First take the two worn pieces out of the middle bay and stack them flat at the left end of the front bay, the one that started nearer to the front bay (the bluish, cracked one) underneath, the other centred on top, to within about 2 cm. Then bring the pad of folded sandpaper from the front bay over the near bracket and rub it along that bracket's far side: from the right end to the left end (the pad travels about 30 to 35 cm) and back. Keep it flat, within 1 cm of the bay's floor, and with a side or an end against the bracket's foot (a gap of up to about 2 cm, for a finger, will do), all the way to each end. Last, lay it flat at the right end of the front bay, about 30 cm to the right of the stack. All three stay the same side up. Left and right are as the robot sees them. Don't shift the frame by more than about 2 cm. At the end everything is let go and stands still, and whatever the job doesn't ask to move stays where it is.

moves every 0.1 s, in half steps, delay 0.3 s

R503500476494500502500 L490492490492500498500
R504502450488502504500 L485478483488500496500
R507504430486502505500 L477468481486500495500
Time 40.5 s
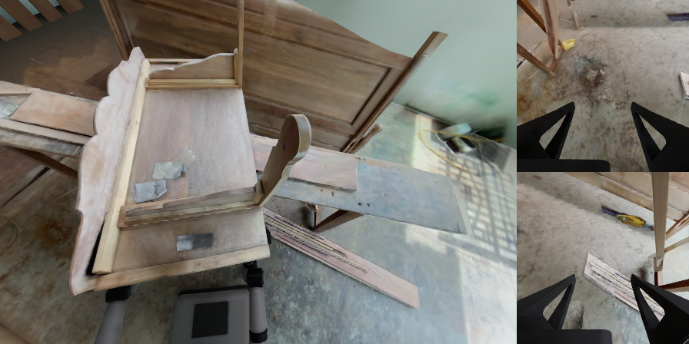C566 R522714261508564576598481506089e518662141 L383717253484568572598519504089e398662137

R511514416482502505500 L471470477484498495500
R511514414480502505500 L475470477482500495500
R506510442486502505500 L482470489490500498500
R506506444488502506500e500510462 L480468491490500496500
R505504430484502507500e500510456 L481472481486500493500
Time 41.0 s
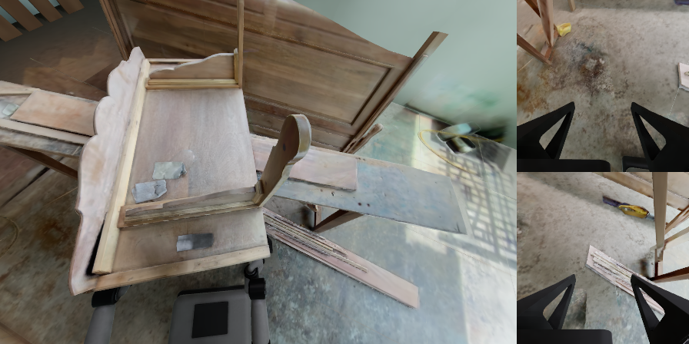C566 R523713247507572569599485506089e520665133 L378715245487579559599514503089e395661136

R505506420482502507500 L471466479484500495500
R502510440486500505500 L480470489490500498500
R500508442488500506500 L482472489490500498500
R501504432486500507500 L483472481486500493500
R503504420482500507500 L471464479484500495500
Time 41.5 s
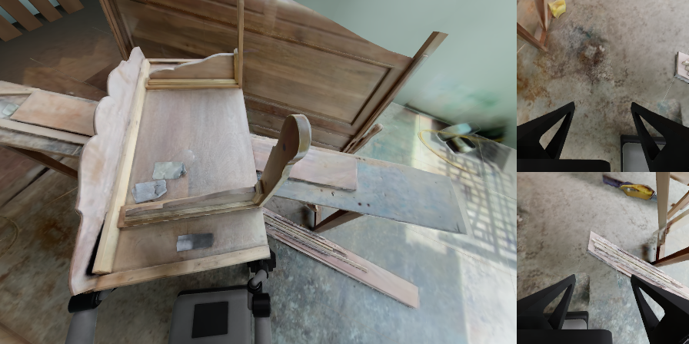C566 R526712233506579561599488505089e522667123 L373710240490586550599510503089e390658137

R500508440486500505500 L476466491490500498500
R498504442488500506500 L482468491490500498500
R501500430486500507500 L483468481484500495500
R503500420482500507500 L473460477482500495500
R498504440486500505500 L476466489490500498500
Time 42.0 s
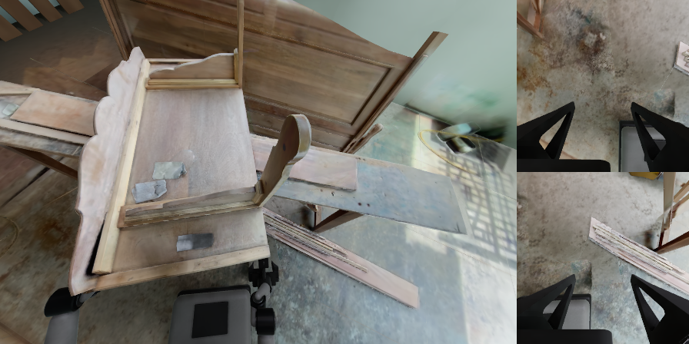C566 R527712218504585552600493504089e523667114 L368705234494593537600505503089e383653140

R496498444488500506500 L478454489490500498500
R499492432488500506500e518488463 L485442481486500495500
R503490422486500505500e520486455 L463424481486498501500
R502498440488498502500 L466438491492498504500
R502492444488498502500 L478440495494500504500
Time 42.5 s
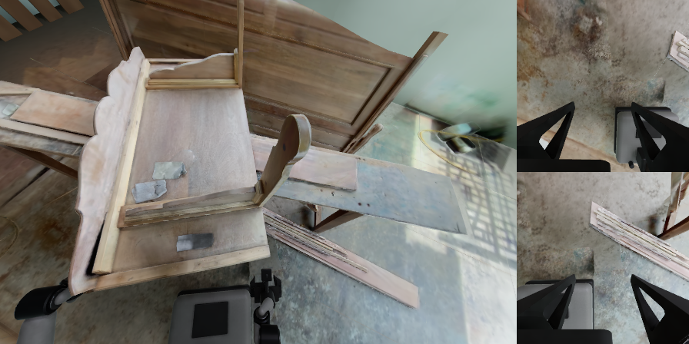C566 R529710202501590543600498503089e524665105 L366697228501597523600498503089e376644142

R499484434488498506500 L494436494494500500500
R507472422486500501500e540430452 L494420494e474420503
R504476446490500500500e533432465 L488424502e484430503
R502474446490500500500e521434467 L492422504e486430501
R505468434488500500500e526426459 L498422504500506500500e484426501
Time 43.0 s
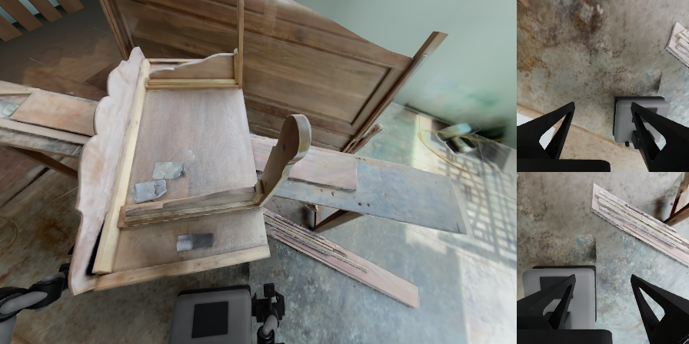C566 R530708188499594534600499503089e528659097 L362685225502599517600498504089e368630144

R502476450490500502500e523432471 L502440502500500502500e494442504
R502478456492498500500 L494436506502502502500
R497484466494498502500 L500456500500498504500
R501486470 L504468500
R502478458492498502500 L506452500
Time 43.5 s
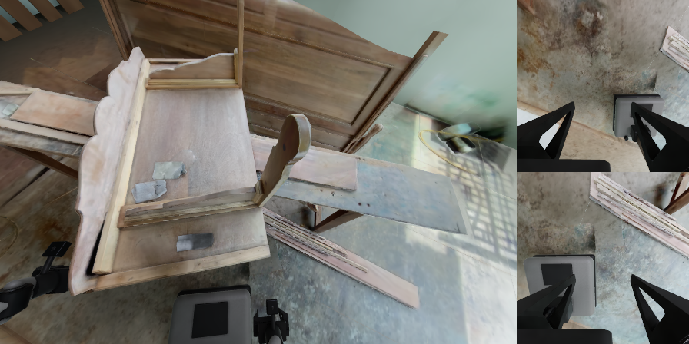C566 R531703176500596528600499503089e534642088 L361670226502598518600497503089e365616144

R505468436488500500500e484424461 L506430500
R505464422488500502500e474420451 L500414502502502500500
R500472452494500502500 L498434502500498506500
R497482472 L498456502500496506500
R495482474496500504500e486436495 L504446502
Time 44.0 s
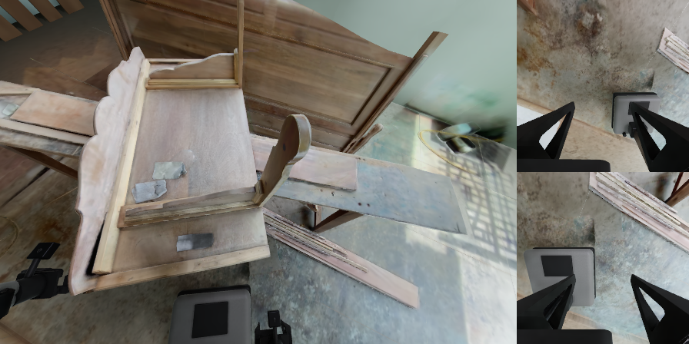C566 R533699166500597523600499504089e534629082 L362660225503599517600496503089e366607144

R501476468490502502500e470444493 L508426500
R497480474496500502500e474442495 L502440502
R495482474494500504500 L498436500
R497484480500500502500 L504452502
R499486486 L502464502
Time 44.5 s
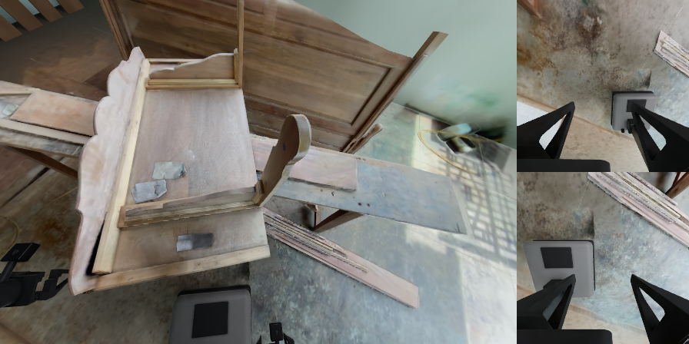C566 R534695158501598518600498504089e528616077 L361647225502599517600497504089e367594144

R494490490 L506452500
R496490492 L506430500
R496490496 L506412506
R498488502 L504430504
R502486504 L502426506502504504500
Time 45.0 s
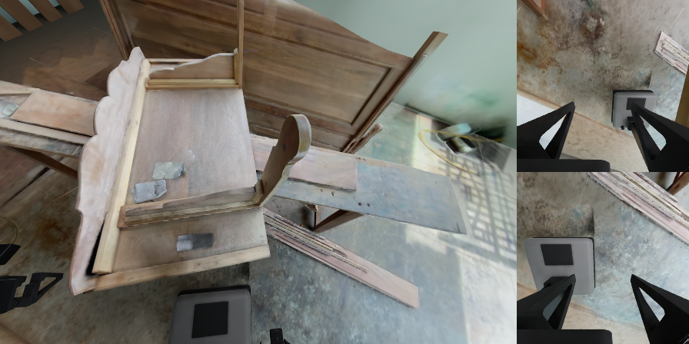C566 R533695154501598518600499504089e525605078 L362638225501599516600498505089e367582144

R498488502 L508418506502512504500
L508424506502514504500
R498506500 L503422514504522504500
R498512498 L507430514504530504500
R500510496 L511424520506538504500
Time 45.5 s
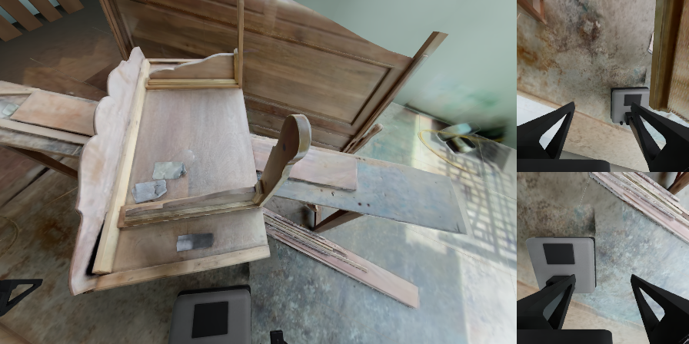C566 R533692155500598518600499504089e525597080 L364623226503599517600497499089e365567145

R500504498 L503414524508538504500e476364501
Re512496504 L507414524508538504500e488376498
Re514496505 L507416524510538504500
L517432521508538502500
L528450511506540502500
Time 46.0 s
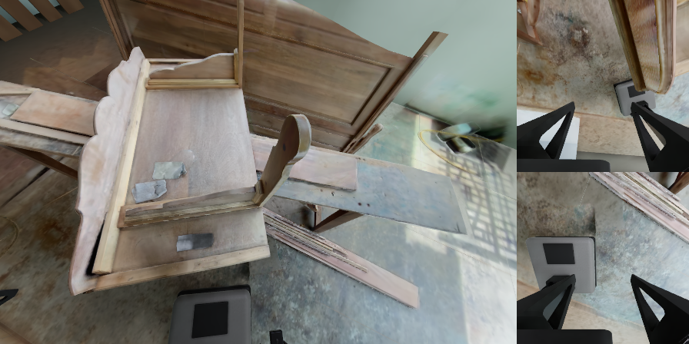C566 R533693155500598518600499504089e525597081 L369609228509598515595497468089e359544145

L536468505504542502500
L540478502504540500500
L540482502504540500500
L542486500504540502500
L542488500502540502500
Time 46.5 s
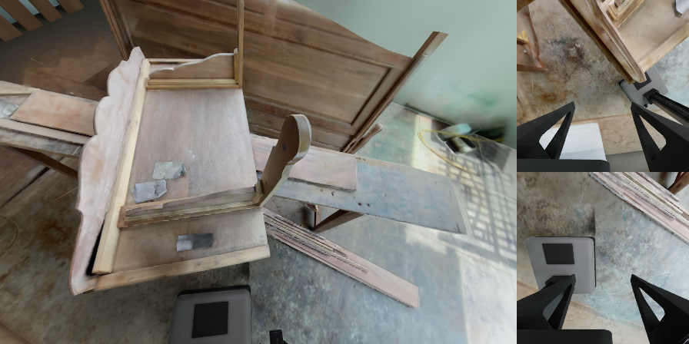C566 R533693155500598518600499504089e526596081 L375600230513598515581498441089e359530144

L544488500502540502500
L544488500502540502500
L548488498500542500500
Re512496504 L528490499500526500500
Re512494504 L528492501502522502500
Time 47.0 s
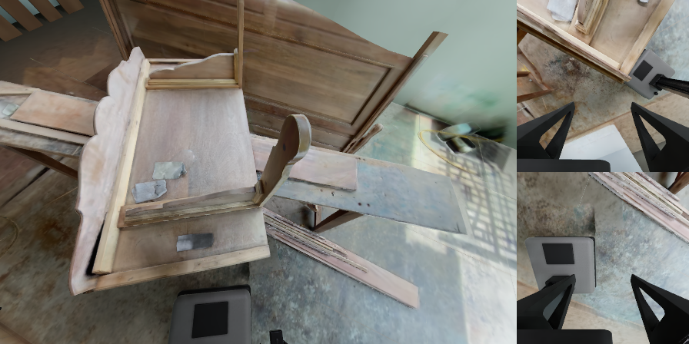C566 R533693155500598518600499504089e526596081 L385598230518598512557499418089e359527143

L530494499502526502500
L536494497500528500500
L526492501500518500500
L520492501500514500500
L520494499500516500500
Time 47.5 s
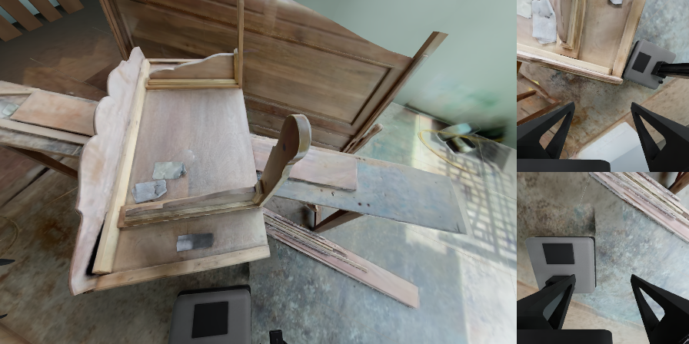C566 R533693155500598518600499504089e527596081 L392597229520598507537500407089e360526143

L522496499500518502500
L522496499500518502500
L524494499500518500500
L516494501500512500500
L508496500
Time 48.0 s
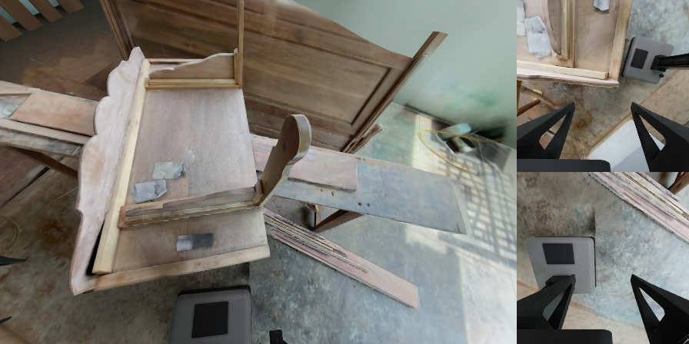C566 R533693155500598518600499504089e528596081 L396597229520598504524499403089e361526144

L506496500
L504496498
L504496498
L504496500
hold
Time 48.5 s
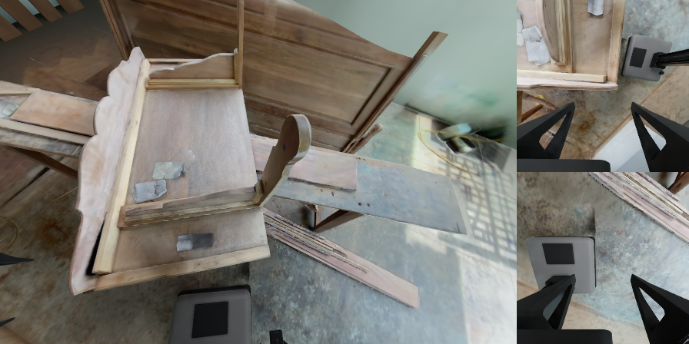C566 R533693155500598518600499504089e528596081 L398596229521598503520499402089e361526145

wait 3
B504498500
B509495501
B513493502
B516491503
B517491503
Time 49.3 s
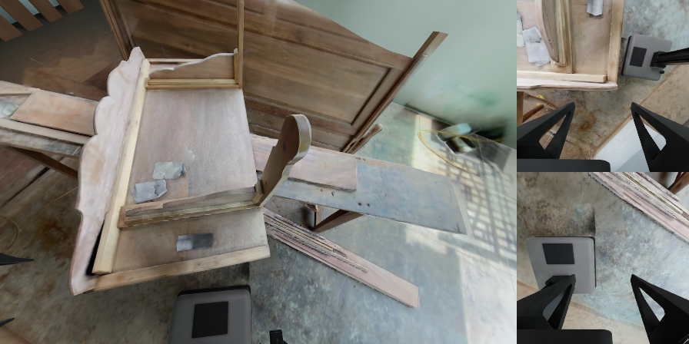C566 R533693155500598518600499504089e528596082 L398596229521598503519499402089e361526145

B517491503
B517491503
B517490503
B517490503
B517490503
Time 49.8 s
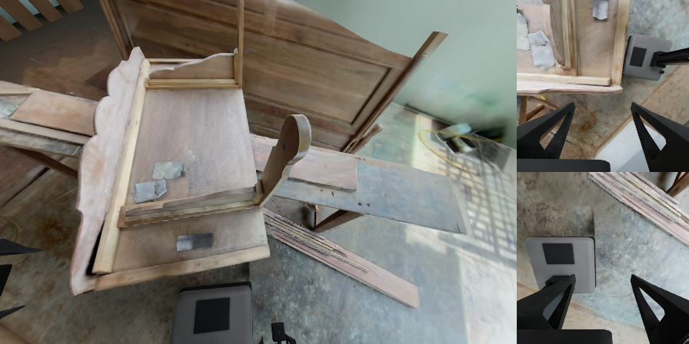C566 R535693160500598518600499504089e530596087 L400596234521598503519499402089e363526150

B517490504
B517491504
B517491503
B517491503
B516490503
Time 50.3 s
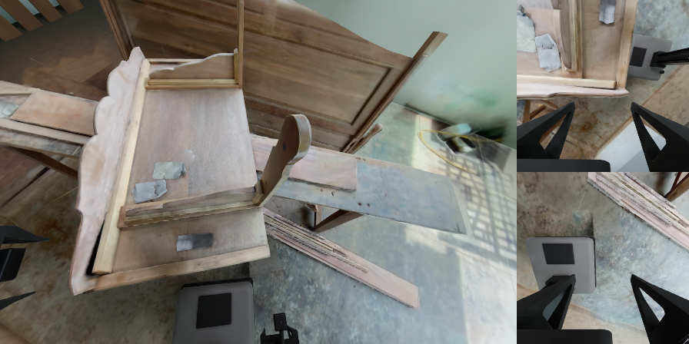C566 R537693166500598518600499505089e533596093 L402596239521598503520499402089e365526155

B516490503
B516490504
B517490504
B517491504
B517491503
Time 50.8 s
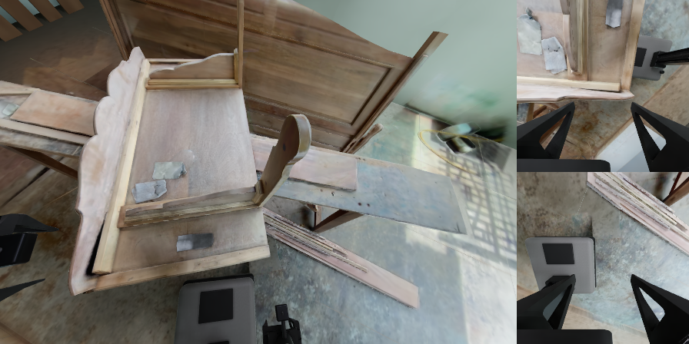C566 R540693173500598518600499506089e536596100 L403596244521598503521499402089e368526160

B517491503
B517490503
B517490503
B517490503
B517490503
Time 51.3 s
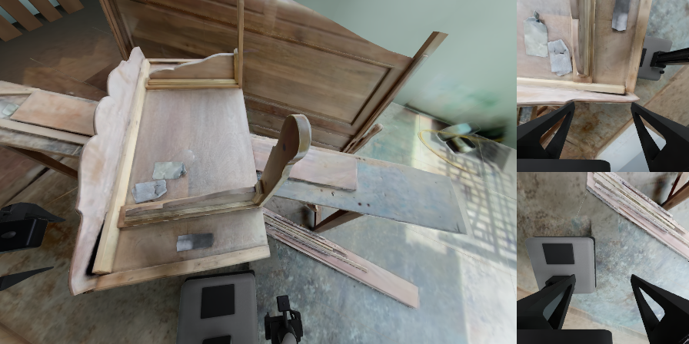C566 R541693179500598518600499507089e538596105 L404596249521598503522499402089e370526164

B517490504
B517490504
B517491503
B517491503
B517491503
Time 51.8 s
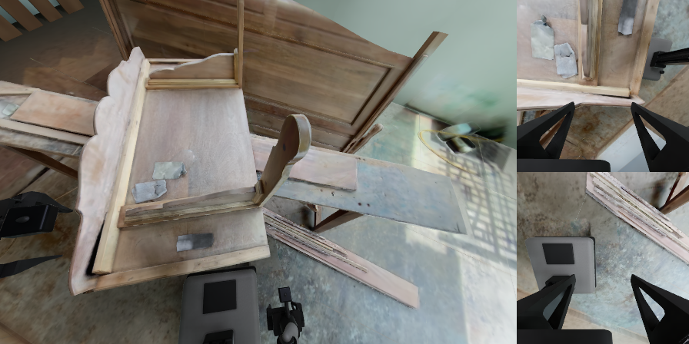C566 R544693185500598518600499508089e541596111 L406596254520598504523499403089e372526168

B517490503
B517490504
B517490504
B517490503
B517490503
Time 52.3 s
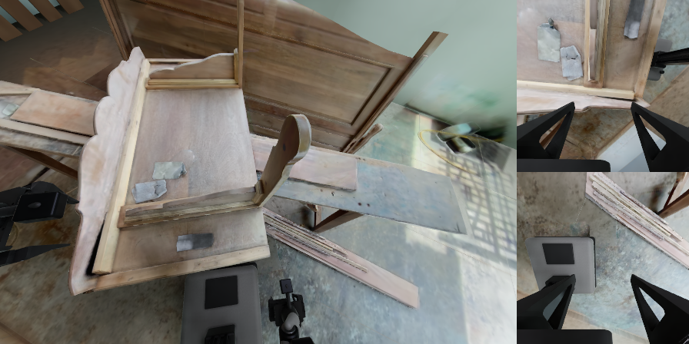C566 R545693191499598518600499509089e543596118 L407596259520598504523499403089e374526173

B517490503
B517491503
B517491503
B517491503
B517490504
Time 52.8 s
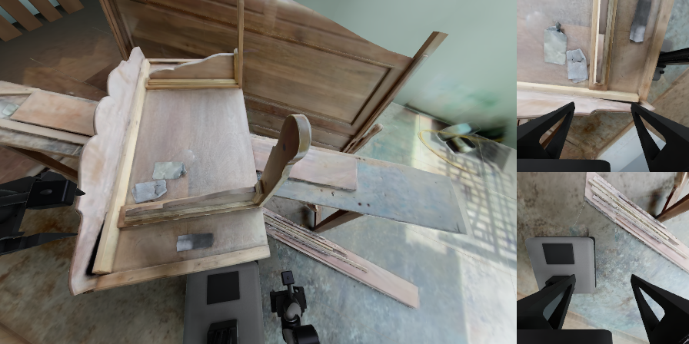C566 R547693198499598518600499510089e546596124 L408596264520598504524499403089e376526178

B517490504
B517490504
B517490503
B517490503
B516490503
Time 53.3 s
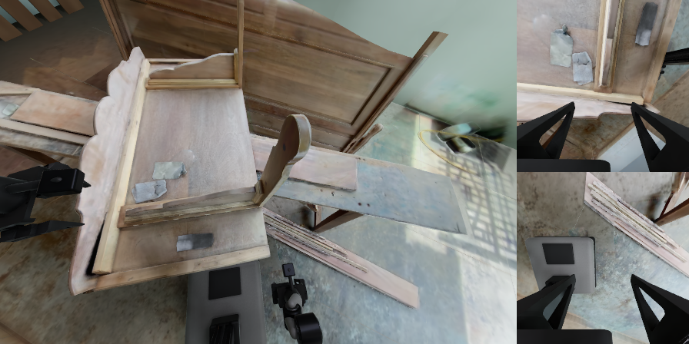C566 R549693205499598518599499511089e549596131 L409596270520598504525499403089e378526183

B516491503
B516491503
B517491504
B517490504
B517490504
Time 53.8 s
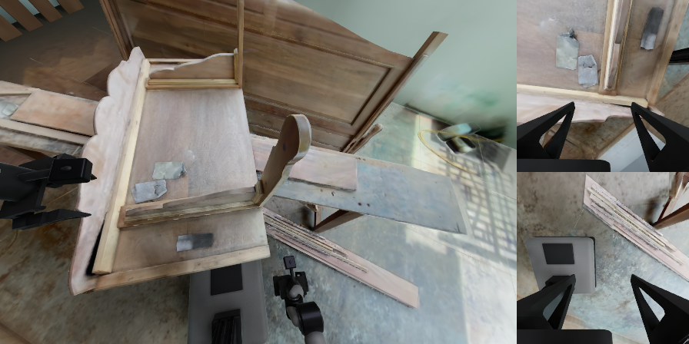C566 R551693210499598518599499511089e551596136 L411596274520598504526499403089e380526188

B517490503
B517490503
B517490503
B517490503
B517490503
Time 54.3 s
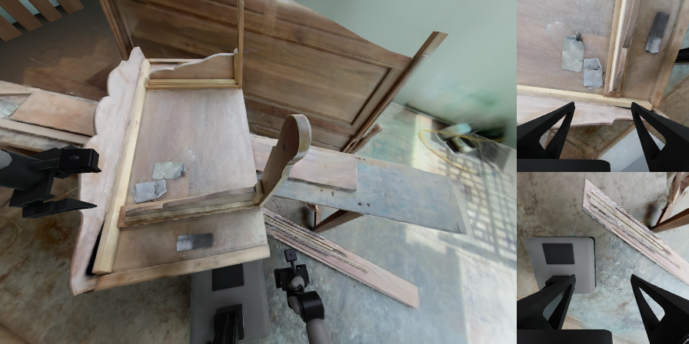C566 R553693217499598518599499512089e553596143 L412596280520598505527499404089e382526193

B517491503
B517491504
B517491504
B517490503
B517490503
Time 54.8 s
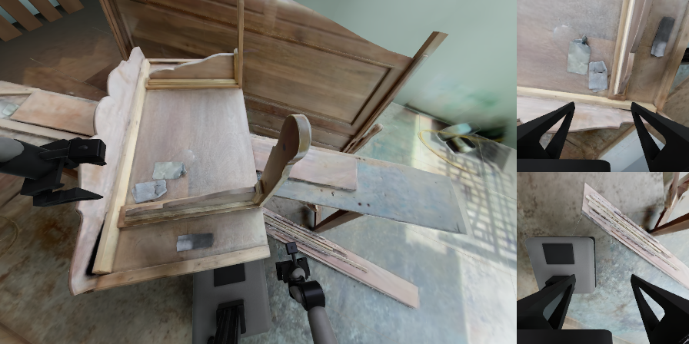C566 R554693223499598518599499513089e556596150 L413596285520598505528499404089e384526198

B517490503
B517490503
B517490504
B517490504
B512493503
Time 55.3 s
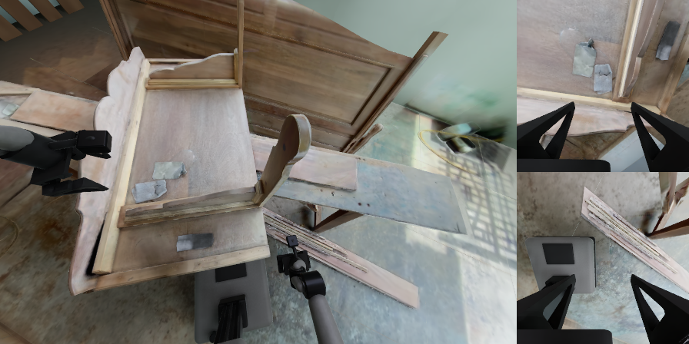C566 R556693229498598518599499514089e558596155 L414596289520598505529499404089e385526202

B508495501
hold
hold
hold
hold
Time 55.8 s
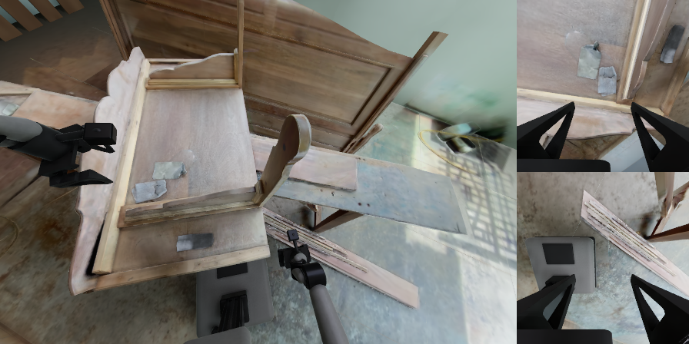C566 R557693234498598518599499515089e559596161 L415596294520598505529499404089e387526206

L500518498
L501538496
L503560492500500502500
L506580487
L506576489498500502500
L505574491498500502495
L507572493500500502495
L507568491
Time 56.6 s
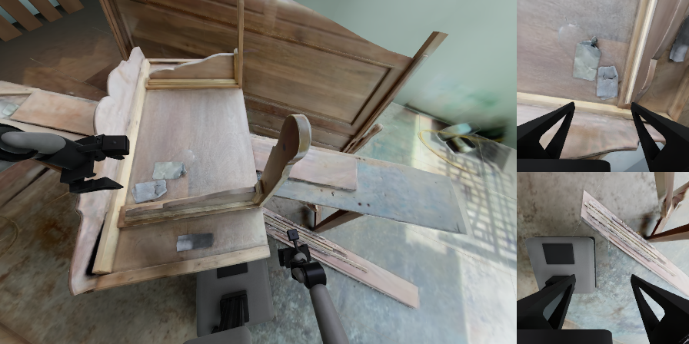C566 R557693235498598518599499515089e560596161 L415609292518598505529499404089e387531207

L505546491
L503536496
L502534500
L504532501500500502500
L507532497
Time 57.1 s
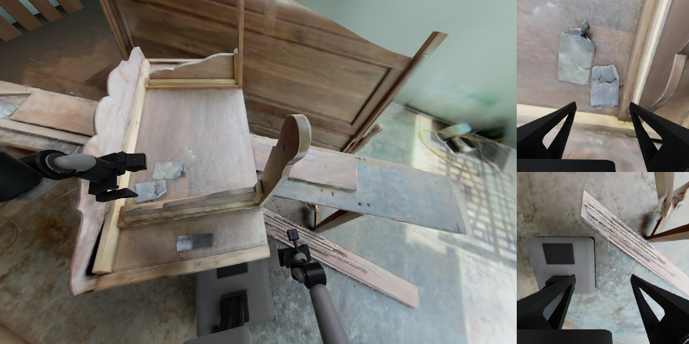C566 R557693235498598518599499515089e560596161 L415621291517598504529499404085e387538209

L505524497
L502520498
L501520496
L502520498
L505520497
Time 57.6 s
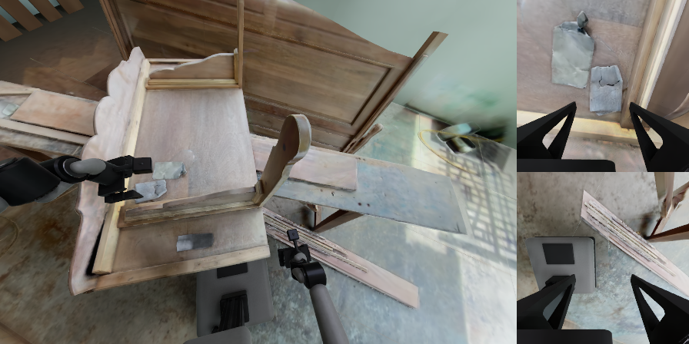C566 R557693235498598518599499515089e560596161 L415627291516599504529499404085e388541210

L505518497
L504512499
L502506498
L502504500
L502504498
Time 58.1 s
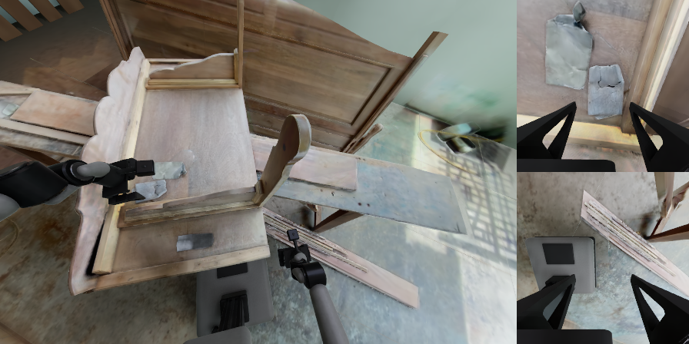C566 R557693235498598518599499515089e560596161 L415631290516599504529499404085e388543210

L502504498
hold
hold
hold
hold
hold
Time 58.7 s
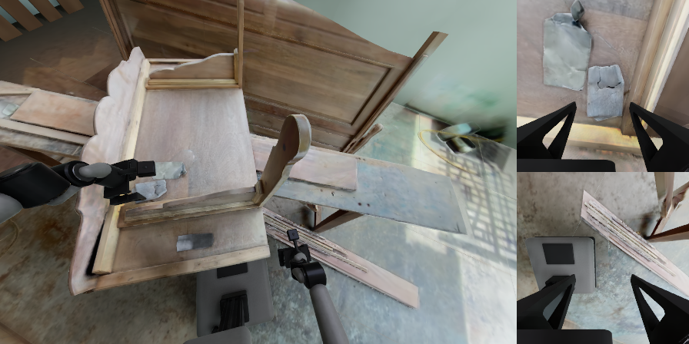C566 R557693235498598518599499515089e560596161 L416631290516599504529499404085e389543210

L500504502
L502510502
L502514502
L502512502500498500500
L500510502
L500510502
L498512500
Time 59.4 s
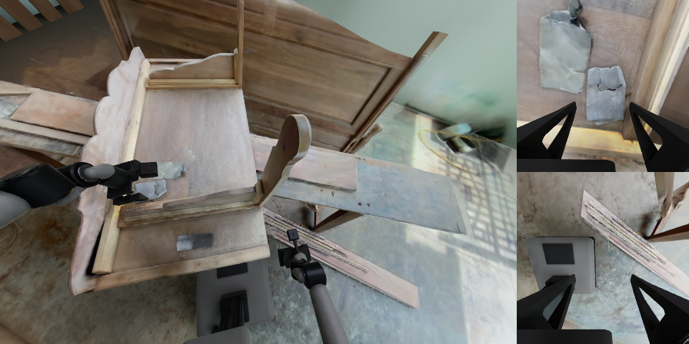C566 R557693235498598518599499515089e560596161 L416634291516599504529499404085e389545211

L498510500
L500510500
L500510502
L500508502
L500504502
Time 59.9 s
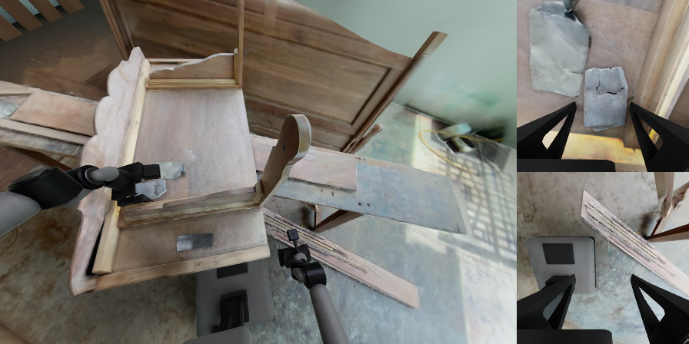C566 R557693235498598518599499515089e560596161 L416637290516599504530499405085e390547211

L498502502
hold
hold
L500496502
L500496502
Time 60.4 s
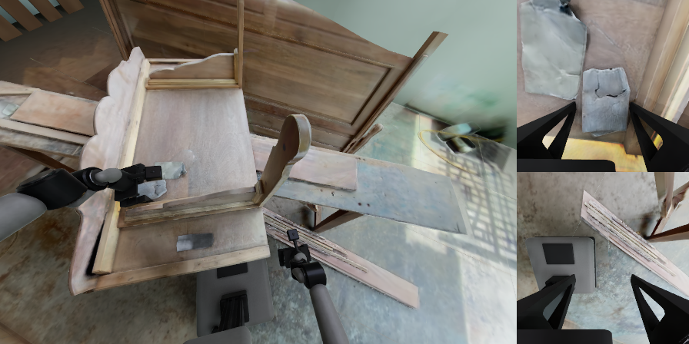C566 R557693235498598518599499515089e560596161 L416639290516599504530499405085e390548212

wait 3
L498498502500498500460
L500498502500498500460
L500498500500498500460
L502498500500500500460
L502498500500500500460
L502498500500500500460
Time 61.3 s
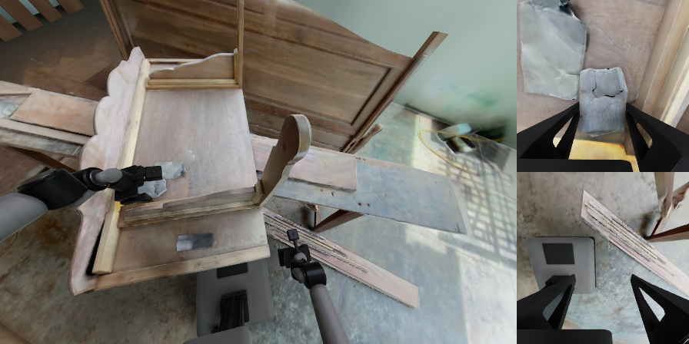C566 R557693235498598518599499515089e560596161 L416640290516599504530499405069e390548212

L502476500
L500454500
L499418496500502500490
L489390494500502500490
L488398474500504502490
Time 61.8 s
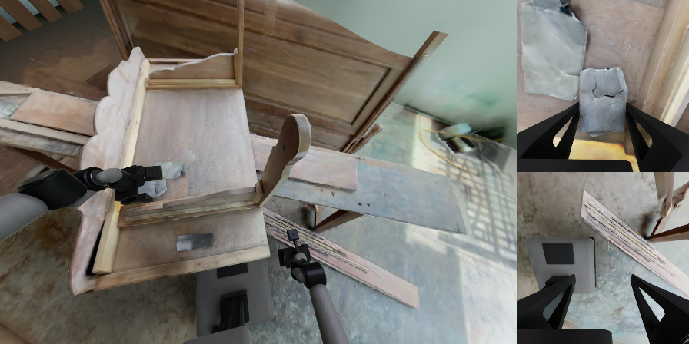C566 R557693235498598518599499515089e560596161 L417638290516599504530499405069e390547211

L493420452498506502490
L496450433496504501490
L495468426498502502490
L495482422498502502490
L497488423498502502490
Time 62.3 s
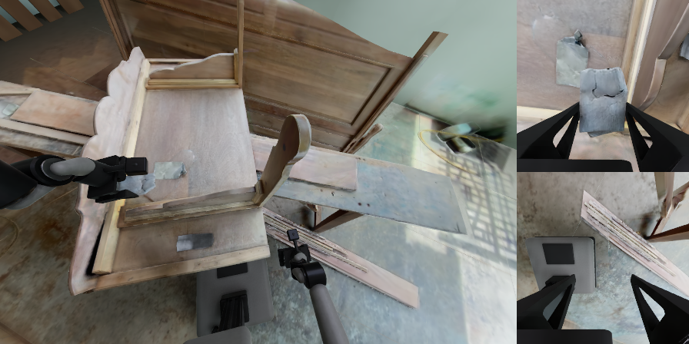C566 R557693235498598518599499515089e560596161 L419617286517598505525501403069e386533205

L499488427500502502490
L499492427500504502490
L499496425
L499498427500502500490
L500506431500504500490
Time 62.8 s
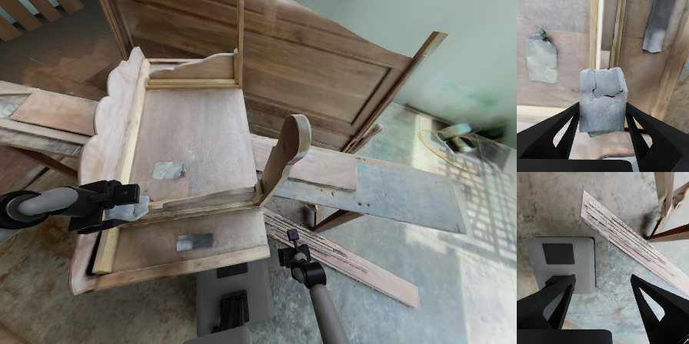C566 R557693235498598518599499515089e560596161 L420615267517599503522499402069e384524193

L500516431500504502490
L498532443500504502490
L500548447498506500490
L499554469
L494552483
